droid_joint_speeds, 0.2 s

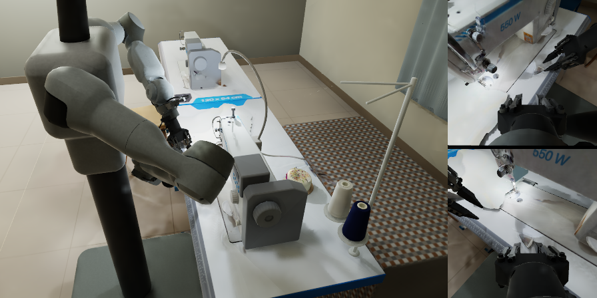R joints 8 50 -103 128 86 6 59, 297 -21 27, 50 36 -79, 60 -80 1, 35. L joints -3 -17 81 -131 -63 31 -16, 279 116 74, 31 -45 -84, -82 -57 1, 36. Camera 191 -940 857, 17 80 -57, 98 -21 0

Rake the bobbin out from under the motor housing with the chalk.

[-0.03, 0.01, -0.01, -0.07, -0.03, 0.03, -0.04, 0.62, 0.00, 0.00, 0.00, 0.00, 0.00, 0.00, 0.00, 0.61]
